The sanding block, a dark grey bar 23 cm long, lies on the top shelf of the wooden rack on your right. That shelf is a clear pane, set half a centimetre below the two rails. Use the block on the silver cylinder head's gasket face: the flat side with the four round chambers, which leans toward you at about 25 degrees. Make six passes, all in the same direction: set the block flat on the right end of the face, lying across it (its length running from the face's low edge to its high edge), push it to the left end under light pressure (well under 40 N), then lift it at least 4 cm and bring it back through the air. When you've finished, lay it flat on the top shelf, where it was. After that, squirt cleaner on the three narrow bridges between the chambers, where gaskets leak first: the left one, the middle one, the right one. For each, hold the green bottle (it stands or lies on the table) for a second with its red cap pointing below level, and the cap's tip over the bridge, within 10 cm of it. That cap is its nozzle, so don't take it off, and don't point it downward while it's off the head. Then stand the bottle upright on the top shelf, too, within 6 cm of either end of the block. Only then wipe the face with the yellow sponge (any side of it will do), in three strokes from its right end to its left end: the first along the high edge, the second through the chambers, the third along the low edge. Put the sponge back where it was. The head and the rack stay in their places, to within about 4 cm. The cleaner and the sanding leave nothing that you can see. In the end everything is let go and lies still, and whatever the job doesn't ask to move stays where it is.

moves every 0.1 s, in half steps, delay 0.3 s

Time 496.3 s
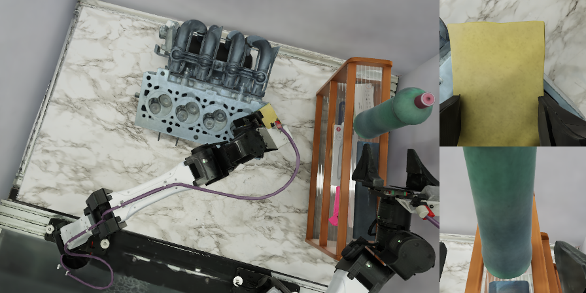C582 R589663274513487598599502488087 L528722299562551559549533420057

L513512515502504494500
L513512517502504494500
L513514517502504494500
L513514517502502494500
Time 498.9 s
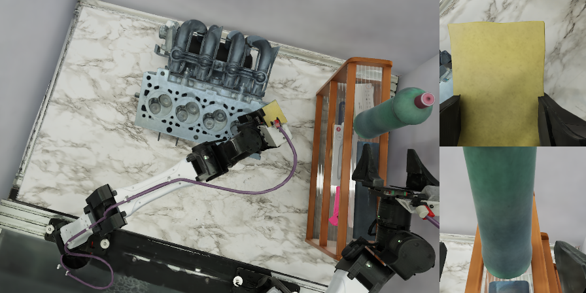C582 R589663274513487598599502488087 L532725302570542558548532418057

L362514549495488518500
L362516549497488518500
L367516545497488518500
L365518543497488518500
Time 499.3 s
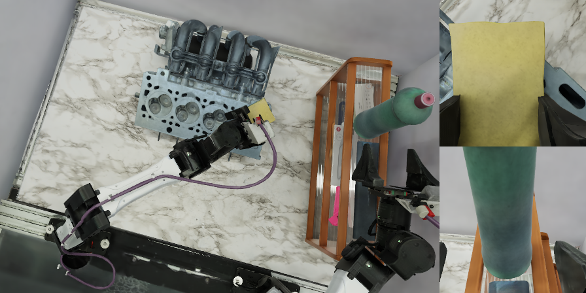C582 R589663274513487598599502488087 L522724304573541555546530417057

L365518541495488518500
L367518539495488518500
L365520537495488518500
L365520535495488518500
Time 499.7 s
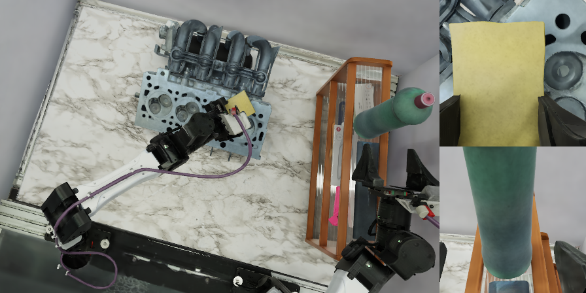C582 R589663274513487598599502488087 L508724310573540555546531417057

L368522531495490518500
L368522529495490518500
L370522529493490518500
L372522525493490516500
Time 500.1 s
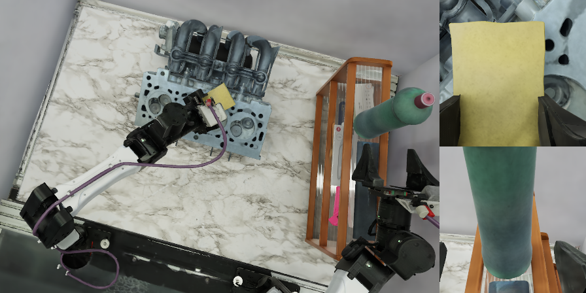C582 R589663274513487598599502488087 L494723315572540556547531417057

L372524525493490516500
L372524521493490516500
L374524520491490515500
L374524520491490515500
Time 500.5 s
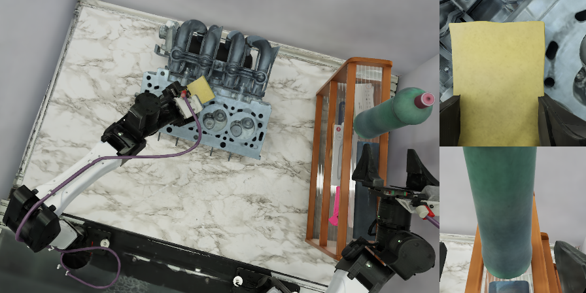C582 R589663274513487598599502488087 L480723320572540557547531418057

L375524518491492515500
L379526516489492515500
L389526510489492515500
L404528503487494515500
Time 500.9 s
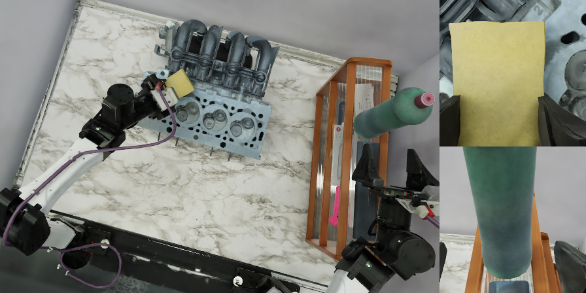C582 R589663274513487598599502488087 L465722325572539558548532418057

L425500479487494515500
L441470460487494515500
L464440439487492513500
L489410429491494509500
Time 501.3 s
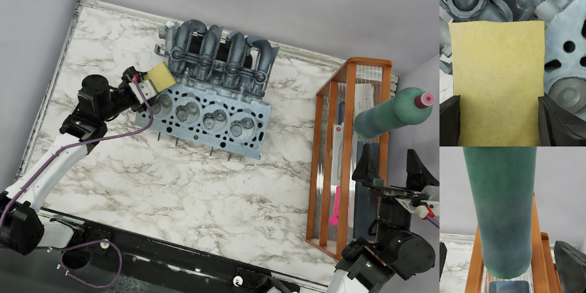C582 R589663274513487598599502488087 L453722330571539558548533419057

L531408430
L564410438506500500500
L588428440508500497500
L588444446506498496500
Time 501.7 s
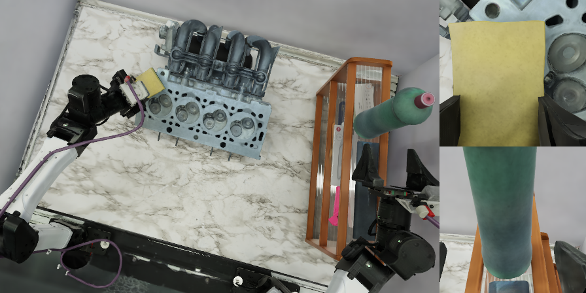C582 R589663274513487598599502488087 L446722325566549557549529418057

L583446454506494494500
L581446459509492493500
L585446462509492491500
L591448466509492491500
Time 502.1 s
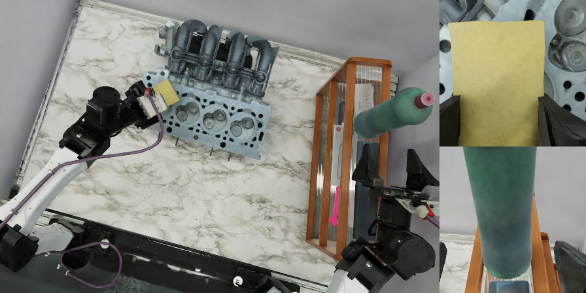C582 R589663274513487598599502488087 L458720316566551554545531416057

L592446468509492489500
L594440470511490487500
L594438468511490487500
L594436468511490485500
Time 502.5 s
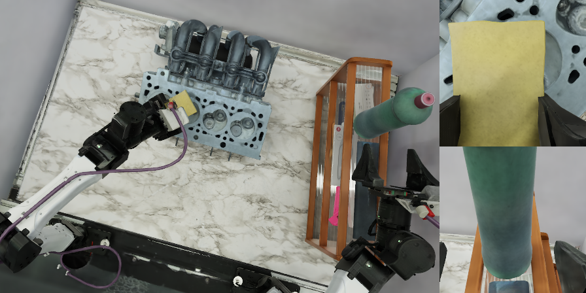C582 R589663274513487598599502488087 L470722308565553554544531416057

L594436468511492485500
L592438468509492485500
L593436466509492485500
L595436464509492485500
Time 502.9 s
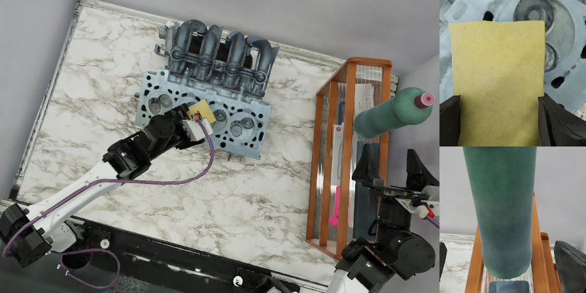C582 R589663274513487598599502488087 L484723302565554554544532416057

L593440460507492486500
L591442460507492486500
L589448458505492488500
L585450458503492490500
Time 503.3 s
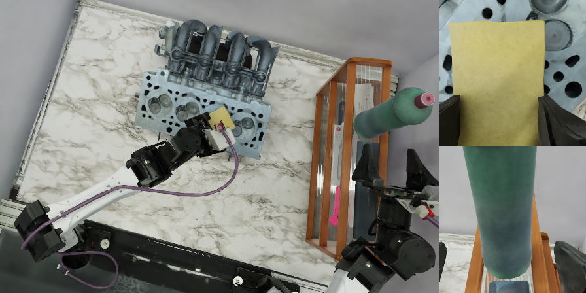C582 R589663274513487598599502488087 L498723297565552555544534417057

L585452456503492490500
L583466466503492490500
L580478475503492492500
L565484484503492492500
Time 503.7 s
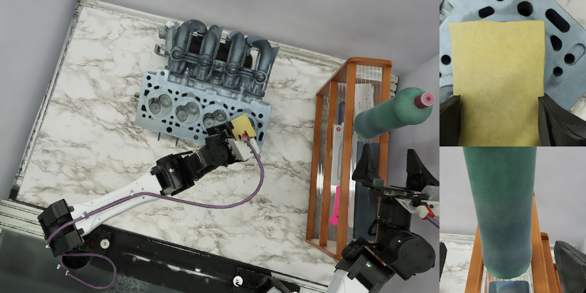C582 R589663274513487598599502488087 L512723292566550556544534417057

L546496499503492492500
L532502506503492492500
L523492510503494488500
L525496510503496488500
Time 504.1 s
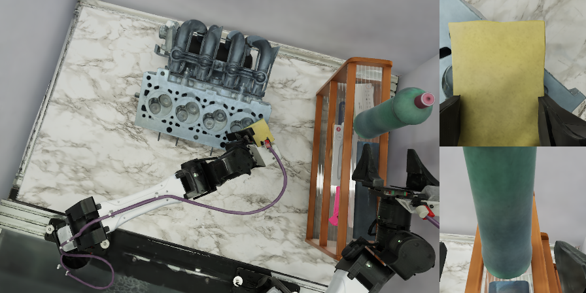C582 R589663274513487598599502488087 L524729290565551556545535417057

L520504507501496492500
L514508507500496494500
L497508508
L485508509
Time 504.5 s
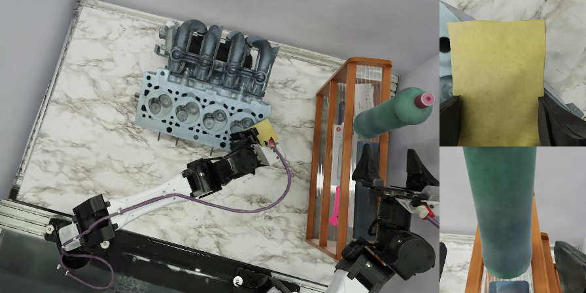C582 R589663274513487598599502488087 L527731291566548557546534418057

L461508515
L439508520
L412508528496496506500
L385510534495494512500
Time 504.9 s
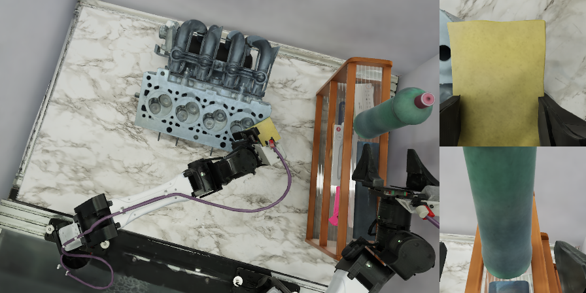C582 R589663274513487598599502488087 L528731291567546558547534419057

L371512541495490516500
L367514545497490516500
L367514545497488516500
L371516541499490516500
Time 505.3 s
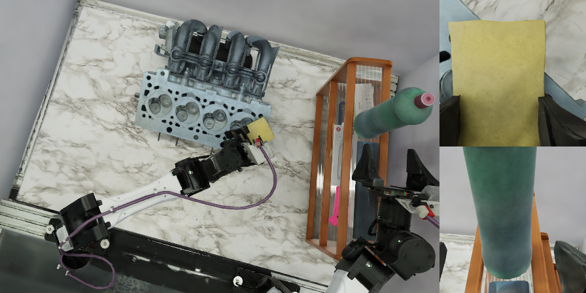C582 R589663274513487598599502488087 L522730293572541555546530417057

L369516541497490518500
L369516539497490518500
L371518537497490518500
L369518535497490518500
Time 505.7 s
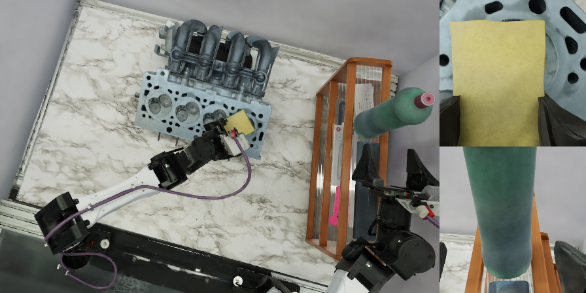C582 R589663274513487598599502488087 L508729298572541556547530417057

L369520533495490518500
L374520529495490518500
L372520527495490518500
L372522525495492518500
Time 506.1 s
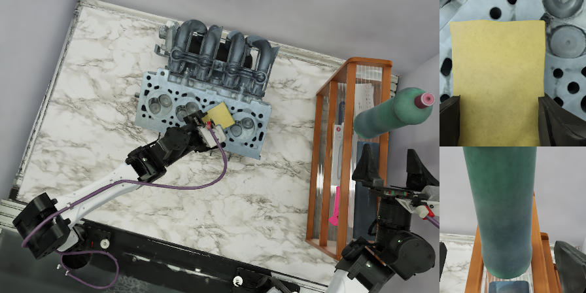C582 R589663274513487598599502488087 L494729303572540556547531417057

L376522524495492518500
L376522524493492516500
L378522522493492516500
L381522518493492516500
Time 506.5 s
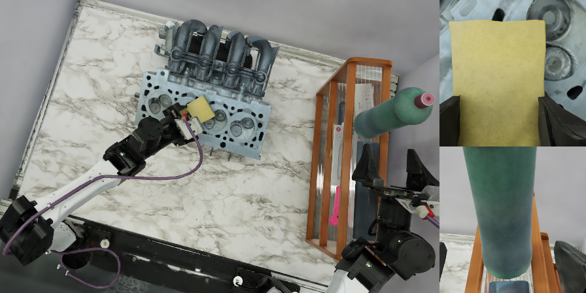C582 R589663274513487598599502488087 L479728308572540557548531418057

L381522516493494516500
L381524514491494515500
L383524512491494515500
L393526507489494513500
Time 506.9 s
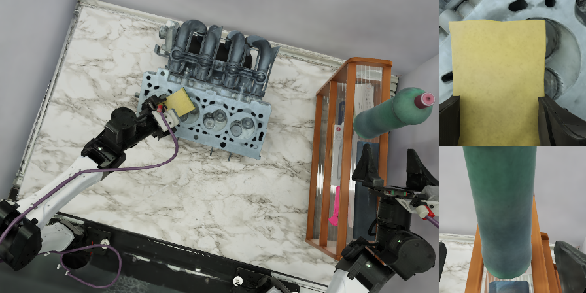C582 R589663274513487598599502488087 L465728313571540558548532419057

L406526502489496513500
L431496479489496513500
L449466458489496513500
L472438440489494513500
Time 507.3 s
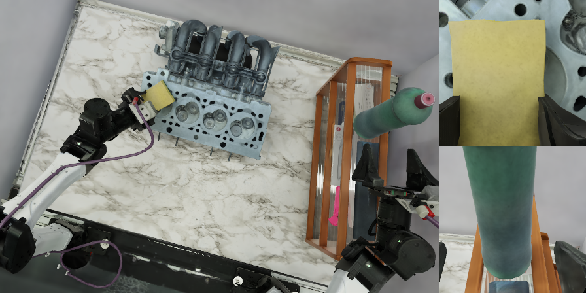C582 R589663274513487598599502488087 L451728318571539559549533419057

L495408431493498510500
L508406448
L514414469
L509436481506500498500
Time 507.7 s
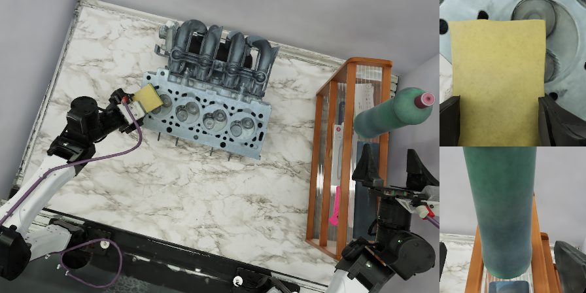C582 R589663274513487598599502488087 L443728315566547558550530419057

L505452486
L507450488506500496500
L511444491508500495500
L511444493510500495500
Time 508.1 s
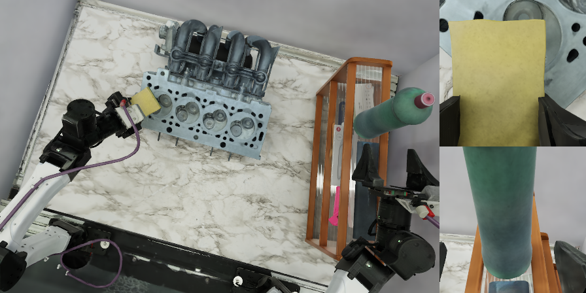C582 R589663274513487598599502488087 L443723311565550557549530418057

L508452497508500495500
L502472498504500496500
hold
L498514500
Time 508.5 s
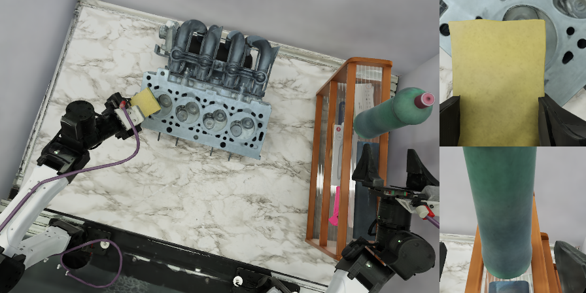C582 R589663274513487598599502488087 L444718310566548558549532419057

L498514500
L500512500
L500512500
L502510500
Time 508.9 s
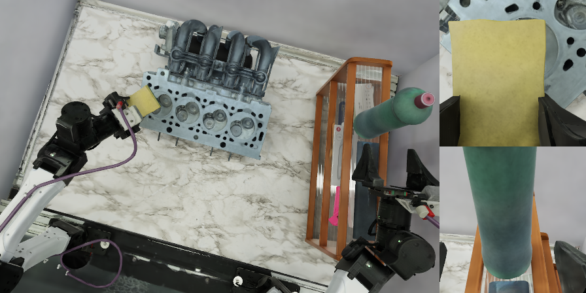C582 R589663274513487598599502488087 L444715310566546559549533419057

L500510500
L502510500
L500510500
L502510500
L500508500
L502506498
L500502498
hold
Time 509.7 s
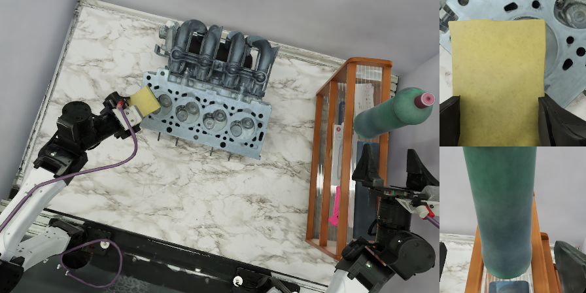C582 R589663274513487598599501488087 L444716310566547559549532419057

hold
L527504486
L556506472
L577508463
L583508464
L576506475502490498500
L571504481504488498500
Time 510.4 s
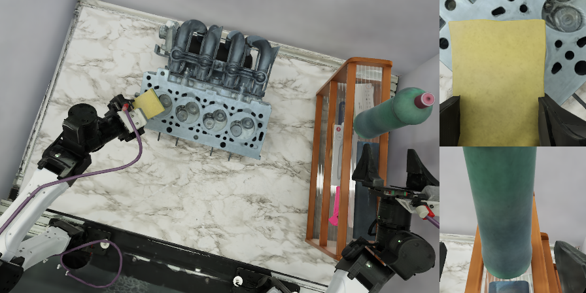C582 R589663274513487598599501488087 L449717307567548556547531417057

L571500481504486498500
L575492481506486496500
L577482485508486495500
L581472489511486493500
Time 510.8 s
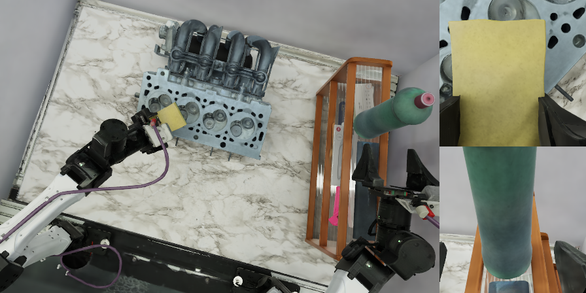C582 R589663274513487598599501488087 L463720299568550553544530415057

L583462492513486491500
L585458490513486489500
L585460488511488489500
L587464488509488491500
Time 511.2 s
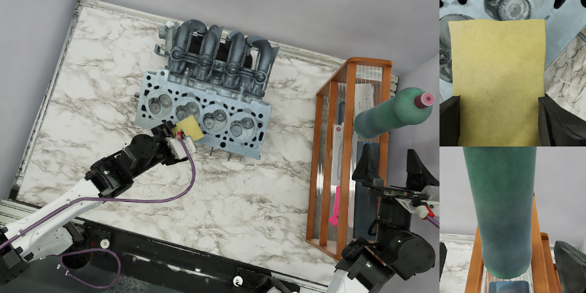C582 R589663274513487598599501488087 L473725292567553552543530415057

L587466488509488491500
L585468486509488491500
L583472482509488493500
L581472481507488492500
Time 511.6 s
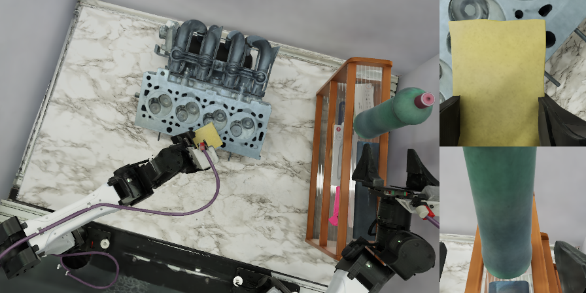C582 R589663274513487598599501488087 L488725286567552553543532415057

L583472482507488492500
L580476479506488494500
L578480477504488496500
L577496487504488496500
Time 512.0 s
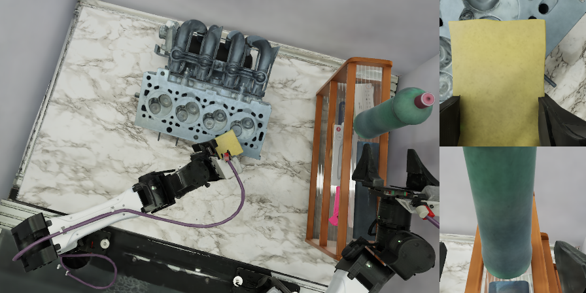C582 R589663274513487598599501488087 L503725281568550554543532416057

L574510499504488498500
L559516510504488498500
L541528523504488498500
L528534532504490496500
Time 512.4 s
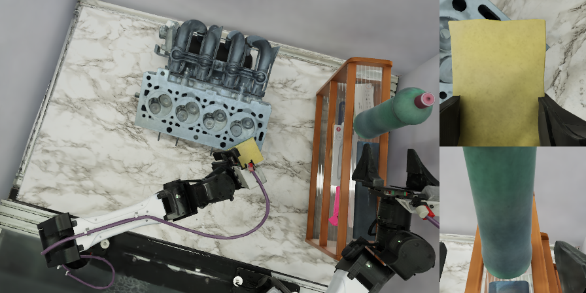C582 R589663274513487598599501488087 L517726276568549555544532416057

L520524533506490494500
L520512535507492490500
L516498531507492490500
L512502531507492492500
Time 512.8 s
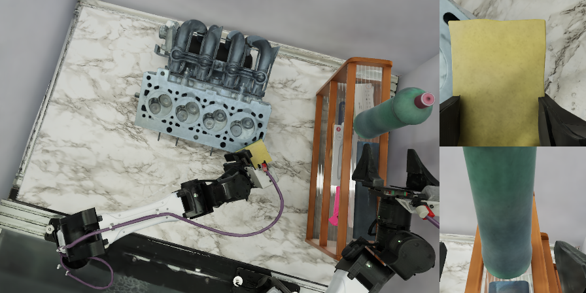C582 R589663274513487598599501488087 L523735276566552555544533416057

L496504532504492494500
L482502535504492496500
L457502539504492498500
L435502544504494500500
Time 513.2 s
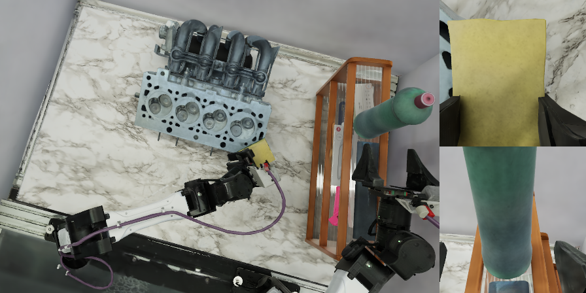C582 R589663274513487598599501488087 L525737277567549556545533417057

L408500550504492502500
L386502558503490508500
L378506562503488510500
L378506560503490512500
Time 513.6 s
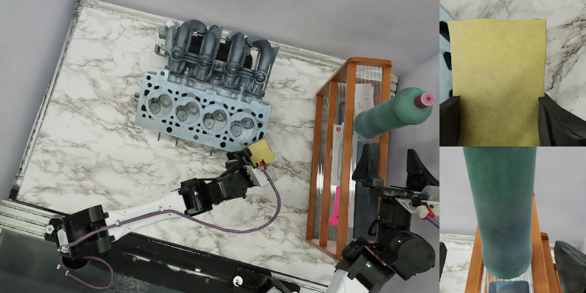C582 R589663274513487598599501488087 L524737278571545555546530416057

L378508556503492512500
L382510552503492512500
L380510550503492512500
L380510548503492512500
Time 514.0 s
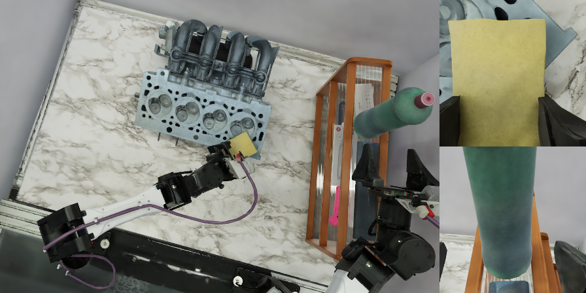C582 R589663274513487598599501488087 L510736283571544555547529417057

L383512546503492512500
L381512546503492512500
L383512544503494512500
L383514540503494512500
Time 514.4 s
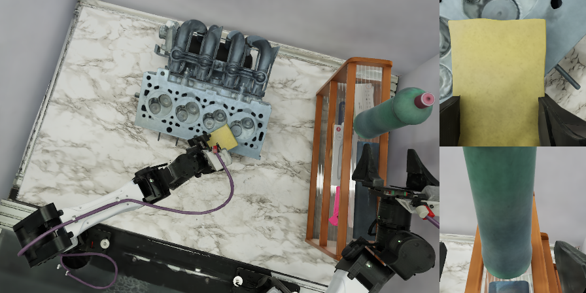C582 R589663274513487598599501488087 L496735288570544556547529417057

L383514538503494512500
L383514536501494512500
L387516534501496512500
L385516534501496512500
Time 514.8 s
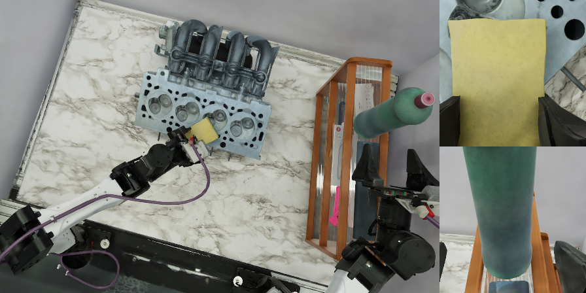C582 R589663274513487598599501488087 L483735293570544556548529417057

L386516532501496512500
L388516528499496512500
L390518529499498512500
L390518525499498512500
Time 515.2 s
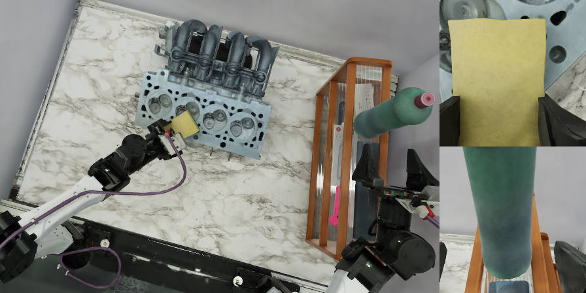C582 R589663274513487598599501488087 L467734298570543557549530418057

L392520521497500512500
L403522515497500512500
L415522510495500512500
L437486484495498512500
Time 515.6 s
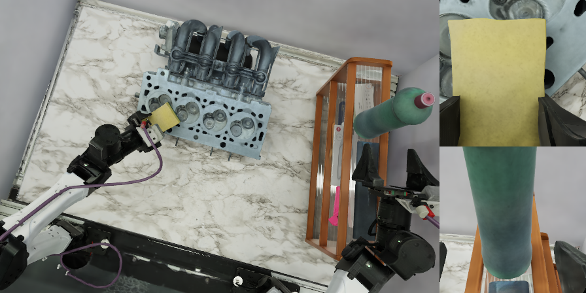C582 R589663274513487598599501488087 L453734304569542559550531419057

L450452463493496510500
L443442454490480505500
L434436463490466501500
L421462487488454497500
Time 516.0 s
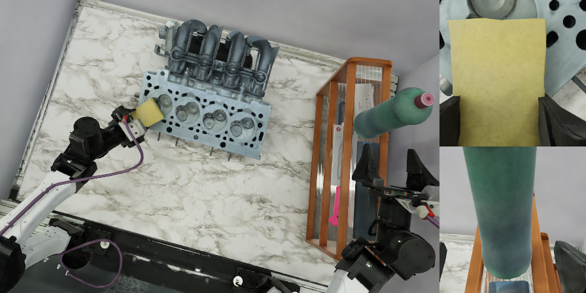C582 R589663274513487598599501488087 L442733306568544559550530419057

L410492504484446495500
L400512519482442495500
L400526523482440493500
L404532524482440493500
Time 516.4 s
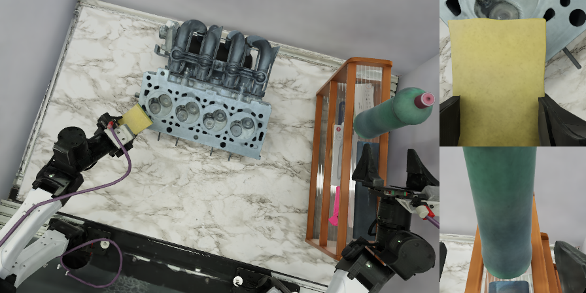C582 R589663274513487598599501488087 L435726300561546564559527424057

L406534526484442493500
L410530532484442493500
L411536536484442493500
L413538540484442493500
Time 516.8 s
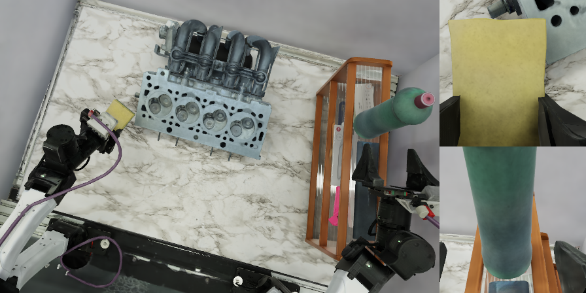C582 R589663274513487598599501488087 L422730303544551574578519440057

L415530546487442491500
L416520554491440491500
L420508563495440492500
L423498571499440492500
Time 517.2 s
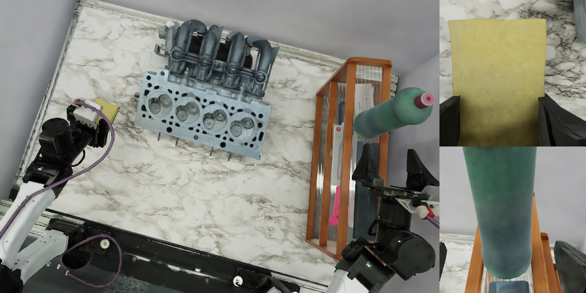C582 R589663274513487598599501488087 L410737307526558577591511461057

L425494575501440492500
L425500575498440494500
L425504573498440494500
L429512571496440496500
